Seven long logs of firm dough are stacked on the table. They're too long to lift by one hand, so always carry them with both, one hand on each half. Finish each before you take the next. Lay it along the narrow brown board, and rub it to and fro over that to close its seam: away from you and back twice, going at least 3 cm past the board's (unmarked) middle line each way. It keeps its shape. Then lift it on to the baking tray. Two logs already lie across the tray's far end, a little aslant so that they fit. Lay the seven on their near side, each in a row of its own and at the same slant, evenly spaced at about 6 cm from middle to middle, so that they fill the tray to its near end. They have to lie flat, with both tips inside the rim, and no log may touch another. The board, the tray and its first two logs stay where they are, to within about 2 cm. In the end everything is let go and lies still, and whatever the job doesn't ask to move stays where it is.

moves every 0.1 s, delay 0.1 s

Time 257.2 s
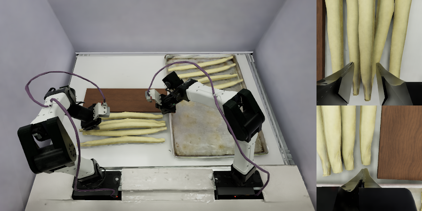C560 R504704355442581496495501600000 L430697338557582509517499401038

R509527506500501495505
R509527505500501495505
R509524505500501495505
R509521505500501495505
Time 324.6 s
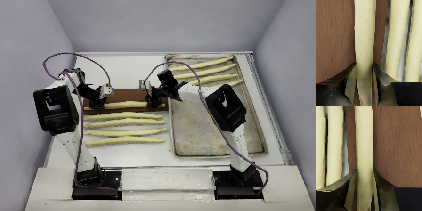C560 R482707370417556501500500600027 L430707368559580507516497401027

R493499516 L493499512501502504490
R492498531501500502490 L492499527502502504490
R492501543 L492501538501502504490
R495507542499500501490 L495506537500502503490
R498510534496500500490 L498509529497502502490
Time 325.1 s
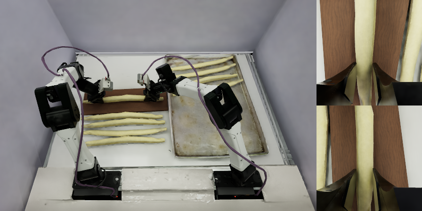C560 R479703381417555505501493600027 L428704379557581511516503401027

R501510525494500500490 L501508519496502502490
R501509520493500501490 L501506514496502502490
R502509514493499501490 L502505507496502502490
R501511510492499502490 L502507503495502502490
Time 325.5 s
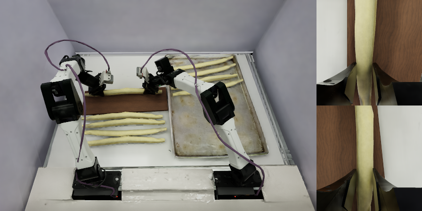C560 R478703391417556506501490600027 L427705389557581512516504401027

R502512507492499501490 L503508501495502502490
R502513504492499502490 L503509498496502502490
R502516501493499502490 L503511495496502502490
R502517498493500502490 L503514493496503502490
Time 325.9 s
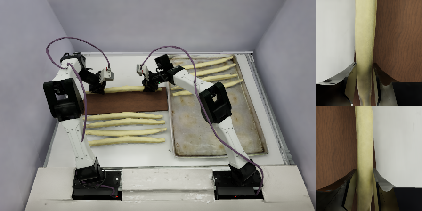C560 R478703394417556506500491600027 L426705392557581512516503401027

R501518498493500502490 L503514493496503502490
R502514498493500502490 L502512493497503502490
R502510498493500502490 L502508493497503502490
R502508498494500502490 L502507493497503502490
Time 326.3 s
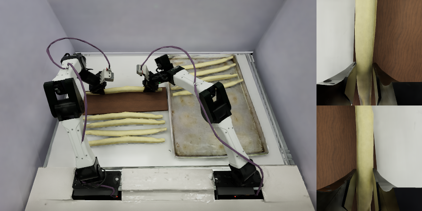C560 R478704394417556505500491600027 L427706392557581511516502401027

R502508498494500502490 L502507493497503502490
R502508499494500502490 L502507493497503502490
R502509499494500502490 L502507493497503502490
R502508499494500502490 L502507493497503502490
R501508498494500502490 L502506493498503502490
R500507497494500502490 L502506494498503502490
R500505498496500501490 L502504496499503501490
